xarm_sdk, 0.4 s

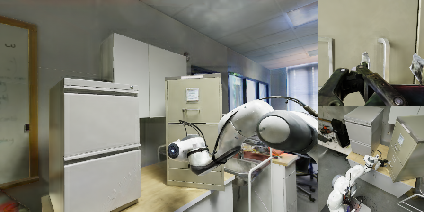R 724 -255 235, 38 -86 -33, -23 26 -94, 66. Camera 36 510 545, 82 -58 2, -58 -82 -2
arm.set_servo_cartesian([723.9, -255.0, 234.8, -109.6, -5.6, -154.0])
arm.set_gripper_position(640)

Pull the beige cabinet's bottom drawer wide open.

arm.set_servo_cartesian([740.1, -262.8, 229.7, -108.3, -5.2, -153.6])
arm.set_gripper_position(641)
